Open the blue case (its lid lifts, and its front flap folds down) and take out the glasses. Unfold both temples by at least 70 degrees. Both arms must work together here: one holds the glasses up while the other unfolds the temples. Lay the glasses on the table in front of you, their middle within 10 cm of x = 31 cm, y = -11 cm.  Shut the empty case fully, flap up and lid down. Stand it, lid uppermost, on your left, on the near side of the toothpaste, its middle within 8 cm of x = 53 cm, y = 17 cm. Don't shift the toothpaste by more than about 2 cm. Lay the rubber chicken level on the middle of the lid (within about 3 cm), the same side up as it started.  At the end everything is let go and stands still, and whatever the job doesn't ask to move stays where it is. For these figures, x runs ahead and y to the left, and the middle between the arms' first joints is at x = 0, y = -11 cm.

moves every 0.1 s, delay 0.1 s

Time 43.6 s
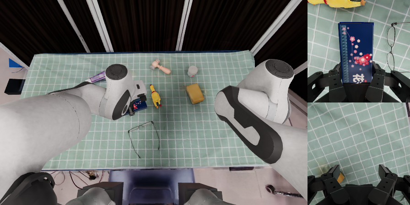C568 R580677307500600499469500405076e560556205 L469699319500600500532500405050e442561235

R480504512501508501500 L479500514
R469508517500509500500 L465499520
R479507512500506500500 L475499514
R484505511500506500500 L482499512
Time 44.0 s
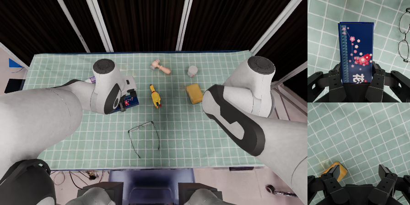C568 R570679312500600500459500409076e559556210 L459699324500600500532500405050e440561237

R481505512500508501500 L479500514
R469509517500509500500 L465500520500501501490
R478507512500506500500 L475500514
R484505510500505500500 L482499512
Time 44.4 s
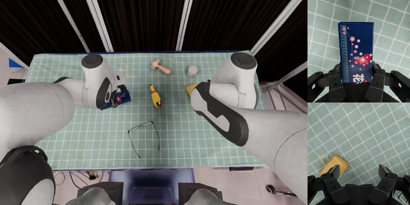C568 R561682316500600500449500414076e558556216 L448699329500600500532500405050e438562239

R481504512501508500500 L478499514
R470508517500509500500 L464499520
R478507511500506500500 L475500514
R483506511500506500500 L483506512
